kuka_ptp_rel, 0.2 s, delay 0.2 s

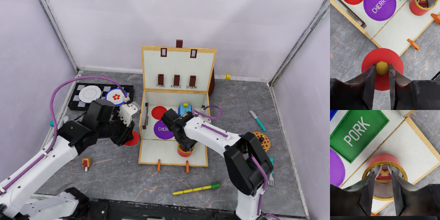R joints 43 112 80 -56 29 86, 299 -93 60, 35 -33 -87, -68 -73 0, 31. L joints -26 64 56 -38 15 12, 253 140 194, 48 -53 -70, -70 -71 5, 21. Camera -83 -12 884, 55 3 -83, 8 -100 2

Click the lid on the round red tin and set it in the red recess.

R: PTP_REL {A1 0.04, A2 0.22, A3 0.07, A4 0.04, A5 0.00, A6 0.06}
R: GRIP(32.2)
L: GRIP(0.0)
